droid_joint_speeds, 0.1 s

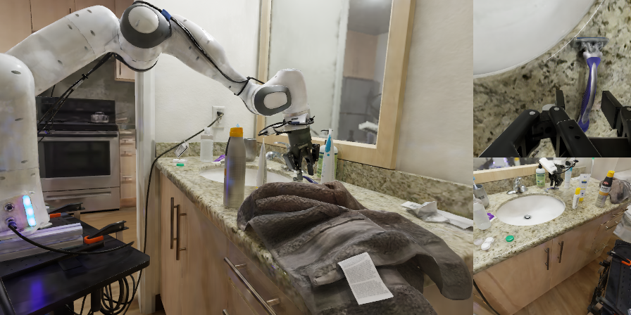R joints -18 52 -21 -73 23 137 71, 688 -435 34, 23 -12 -97, 87 -43 25, 44. Camera -217 -814 224, 80 59 -15, 60 -80 4

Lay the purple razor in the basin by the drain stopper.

[-0.02, 0.08, 0.01, 0.08, 0.01, 0.01, 0.01, 0.50]
